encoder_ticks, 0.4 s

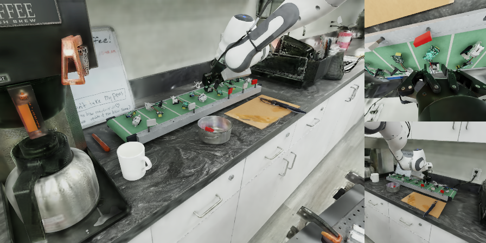R joints -9 38 12 -97 -18 161 13, 784 24 69, 45 0 -89, 1 100 0, 52. Camera 46 625 425, 75 -45 -49, -52 -86 -1
1943,2476,2182,941,1847,3878,2193,52

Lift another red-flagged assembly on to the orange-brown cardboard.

1945,2489,2181,958,1846,3877,2192,0
